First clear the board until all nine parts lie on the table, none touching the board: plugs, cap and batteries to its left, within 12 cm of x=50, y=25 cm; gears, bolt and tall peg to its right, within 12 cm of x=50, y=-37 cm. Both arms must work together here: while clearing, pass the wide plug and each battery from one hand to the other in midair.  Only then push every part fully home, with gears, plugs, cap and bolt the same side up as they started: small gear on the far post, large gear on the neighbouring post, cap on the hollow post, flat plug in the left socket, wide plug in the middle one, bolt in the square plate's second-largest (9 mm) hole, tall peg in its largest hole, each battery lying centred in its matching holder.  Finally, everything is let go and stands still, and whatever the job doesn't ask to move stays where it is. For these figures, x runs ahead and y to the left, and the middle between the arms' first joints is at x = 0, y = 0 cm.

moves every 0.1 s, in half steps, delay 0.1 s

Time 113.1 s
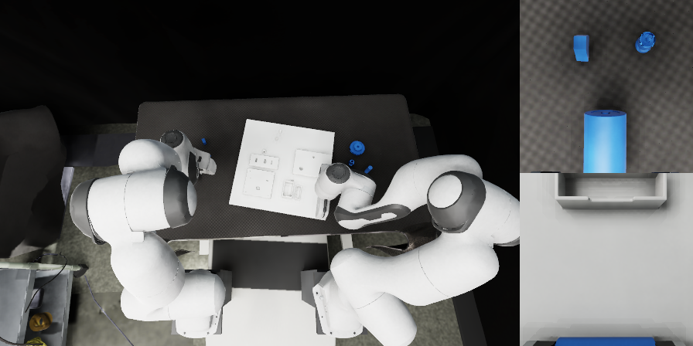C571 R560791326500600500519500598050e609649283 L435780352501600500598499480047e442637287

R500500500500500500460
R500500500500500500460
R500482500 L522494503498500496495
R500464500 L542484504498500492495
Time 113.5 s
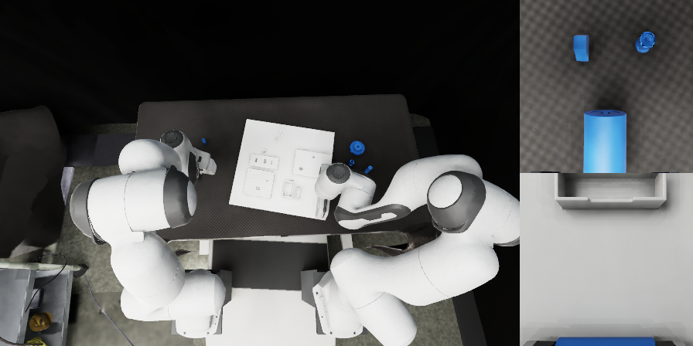C571 R560791326500600500519500598050e609648282 L435780352501600500598499480045e442637287

R492444506501500510490 L572470506495498478500
R486428507503498516490 L594456507494496464505
R475428511506496526490 L602444508493498453500
R465434514508494535490 L596438510495500450500
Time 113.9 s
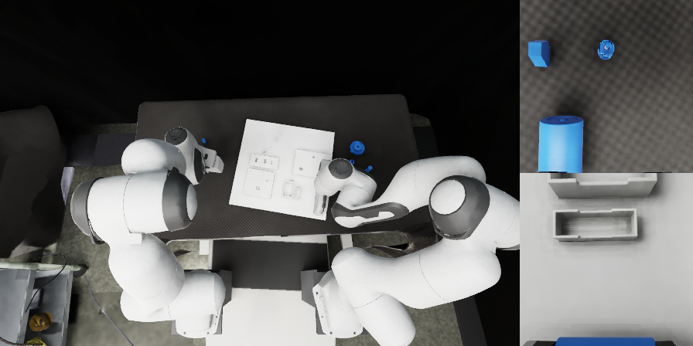C571 R556785329493600501521500598050e609646279 L445779352510599496598489483039e442637285

R449444519508494543490 L590436509495500448500
R436450526507494550490 L590438509495502446500
R424454534507494556490 L592440509495502444500
R414456539506494560490e615598491 L596442510497502444500
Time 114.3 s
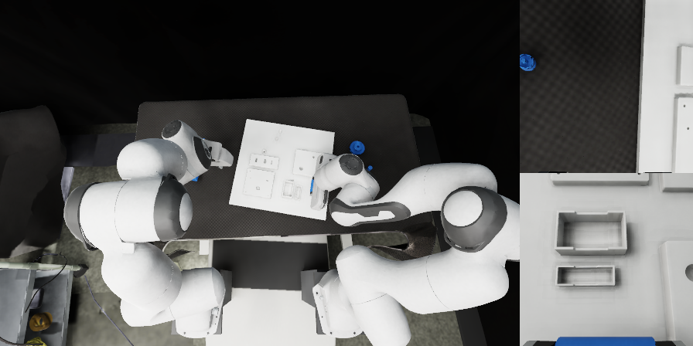C571 R549776333475597506520499598050e613646274 L459771353534594491593465486039e441635282

R411454545508494565490e620618497 L595442512497500444500
R411452553510494565490 L597442512499500444500
R411448557510496567490 L597442512499498444500
R411446557510496567490 L597442514499498444500
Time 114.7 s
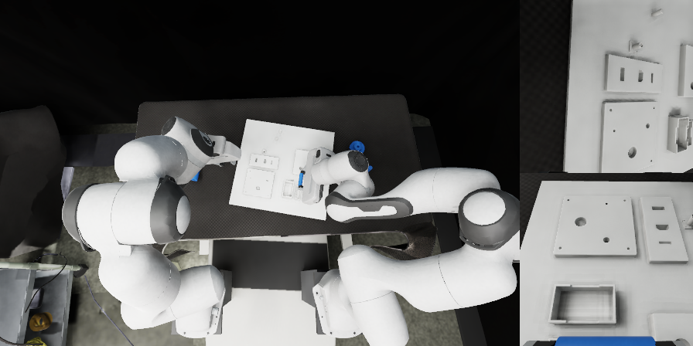C571 R539772337454588509519500598050e623656275 L471765353554583488582445488039e440634281

R410444559512496567490 L595444516499498444500
R412442561512496569490 L595446518499498442500
R412438563512496567490 L597448520499498444500
R412436565512496567490 L597450522499496446500
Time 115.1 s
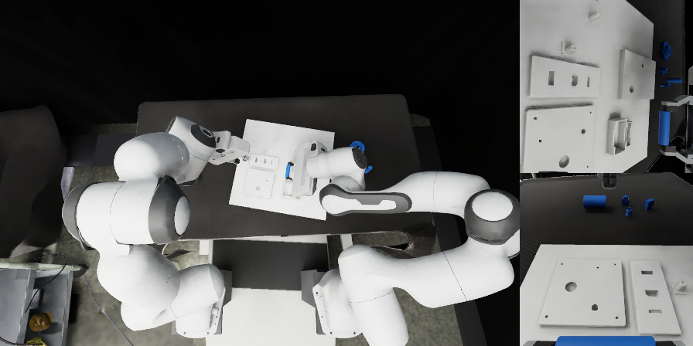C571 R525765345429570511517501599050e635677278 L487756353575564485564424493039e440634282

R420440559511498555490 L585458521502496458500
R431448554510498541490 L571464520504496470500
R454462541506498526490 L545474519505498480500
R472470530507498516490 L525480515507498486500
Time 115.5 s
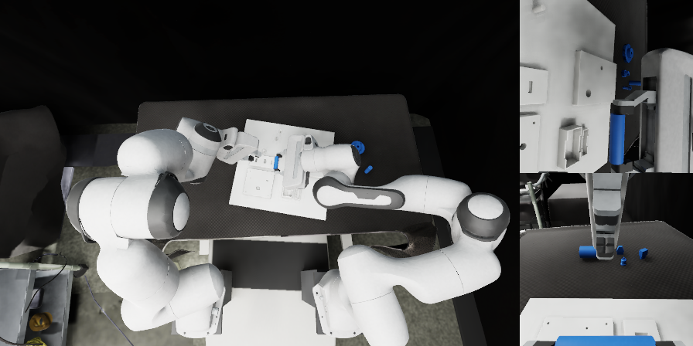C571 R514759351415552513516502599050e639696280 L499751354585551484551414495039e440636284

R489476523508498508490 L513486515507498488500
R499480518506500506490e500506500 L509488515507496488500
R503480516506500504490 L509490513507496490500
R503480514506500504490 L509490513507496490500
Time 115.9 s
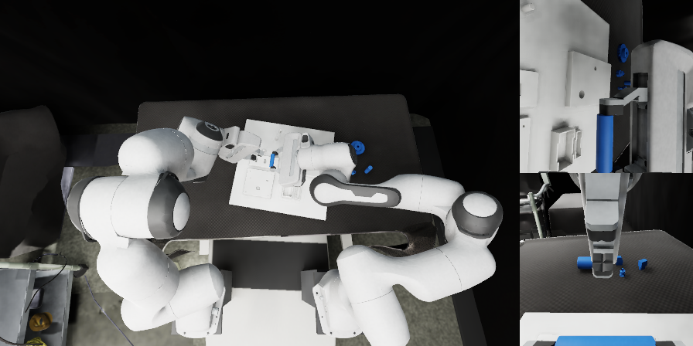C571 R511758353413548513516503599050e639700282 L500750354585549484549413495039e440636285

R501484510506498502490 L507492510506498492500
R502490506 L504494506504498494500
R502496502 L502498504
hold
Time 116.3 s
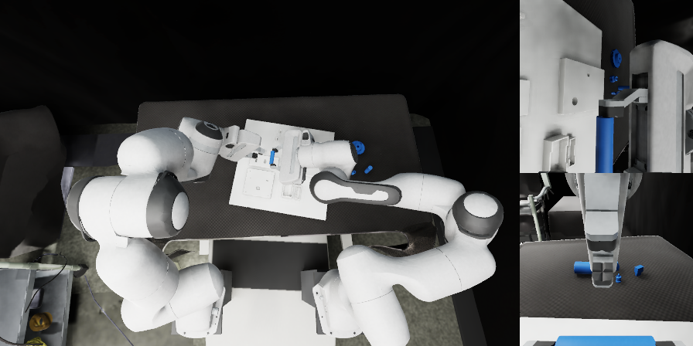C571 R511756354413547514516500599050e639700282 L501749356587547486546412494039e439636285

hold
hold
hold
hold
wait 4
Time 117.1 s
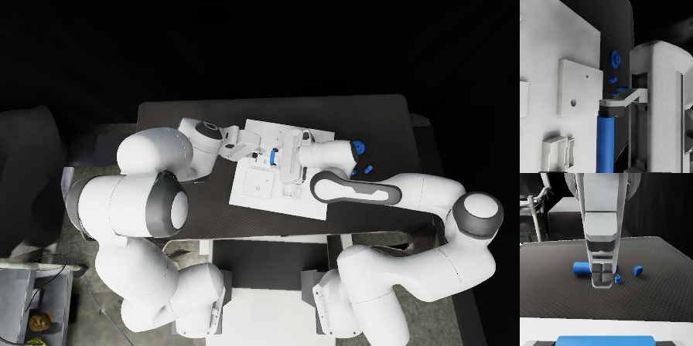C571 R511756355413547514516500599050e639700282 L501749356588546486546411493039e439637285

hold
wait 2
L518510495
L532518494
L539522492
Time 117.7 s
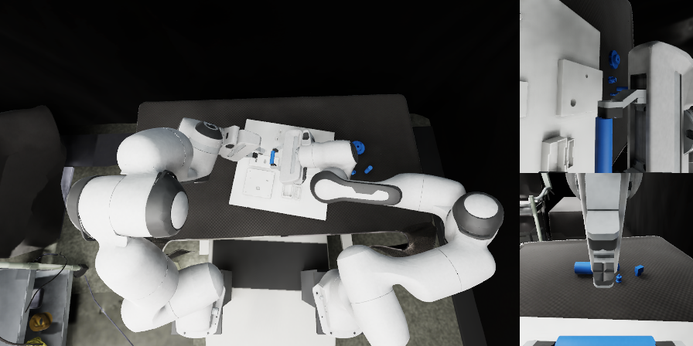C571 R511756354413547513515500599050e639700282 L502749355588546486545411494039e439637285

L541528492
L536528494
L530526498
L526524500
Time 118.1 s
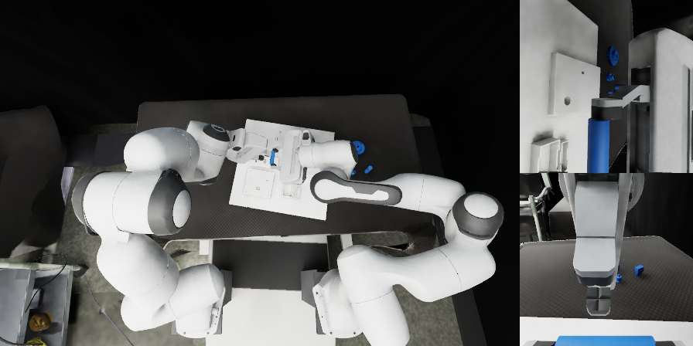C571 R511756354413547513515500599050e639700282 L507751354588545486545411494039e440638287

L522520501
L516518503
L516516503
L516516503
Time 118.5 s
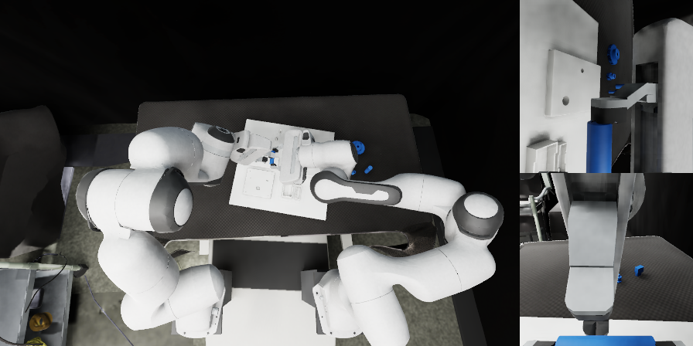C571 R511756354413547513515500599050e639700282 L510753353588545485545411495039e441639289

L518516503
L514516503
L510514503
L506512504
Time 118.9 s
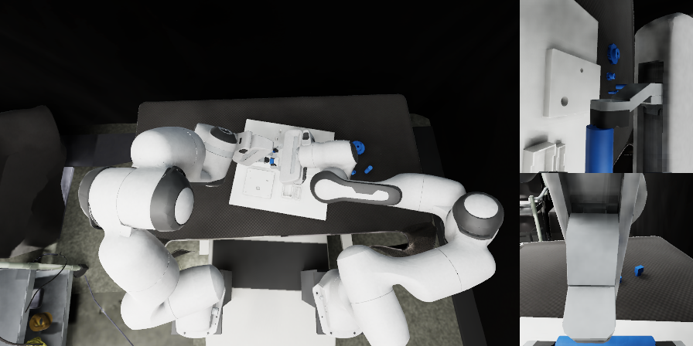C571 R511756354413547513515500599050e639700282 L512754353588545486545411495040e441639290

L504510504
L504508504
L504508502
L504504502
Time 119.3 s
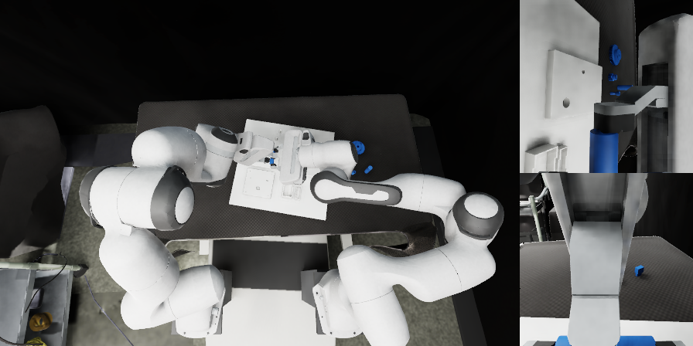C571 R511756354413547513515500599050e639700282 L513755353588546486545411494040e441640290

hold
hold
hold
hold
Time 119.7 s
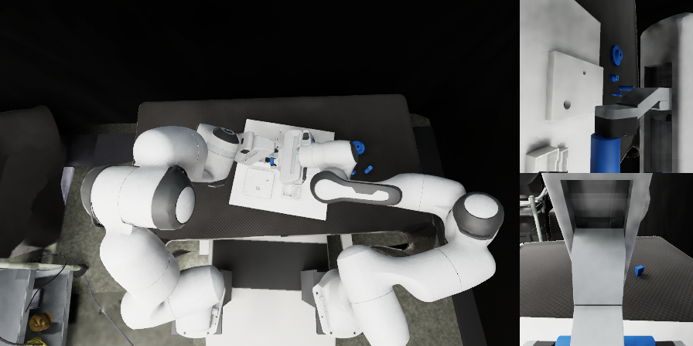C571 R511756354413547513515500599050e639700282 L513756353588546486546411493040e442640290

L498500500500500500461
L498500500500500500461
L498500500500500500475
L498500500500500500487
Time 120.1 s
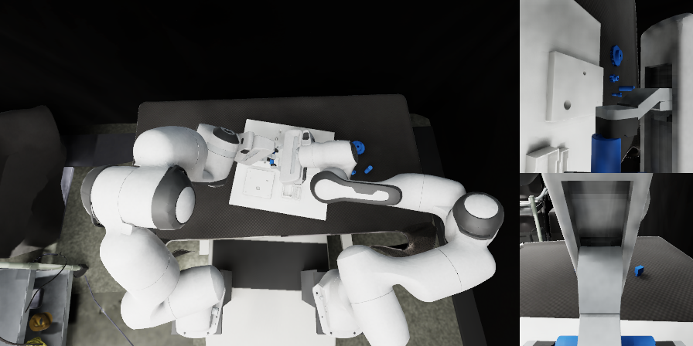C571 R511756354413547513515500599050e639700282 L513756354588546487546411493014e442640290

L498500500500500500487
L498500500500500500487
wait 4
R500500500500500500522
R500500500500500500522
R500500500500500500522
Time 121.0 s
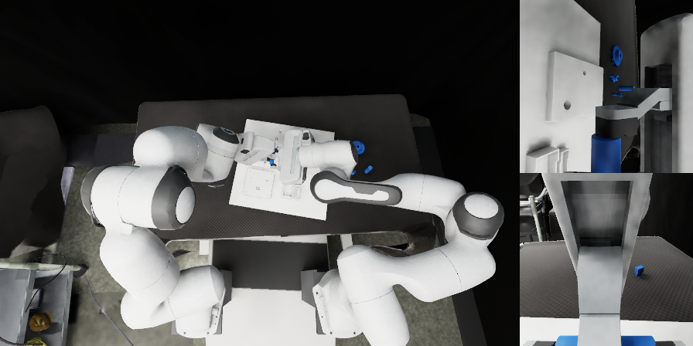C571 R511756354413547513515500599058e639700282 L513756354588546487546411493014e442640290

R500500500500500500505
hold
hold
hold
